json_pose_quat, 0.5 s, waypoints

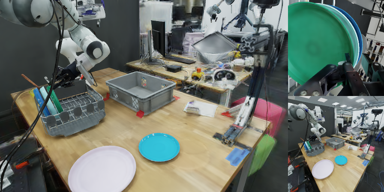R 327 419 224, -90 6 -43, -43 -17 89, 26. Camera 238 -531 540, 50 75 -43, 81 -58 -5
{"arm": {"position": [0.327, 0.419, 0.224], "rotation": [0.324, 0.635, -0.558, -0.425], "gripper": 0.026}}

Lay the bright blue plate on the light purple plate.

{"arm": {"position": [0.326, 0.418, 0.224], "rotation": [0.325, 0.634, -0.558, -0.425]}}
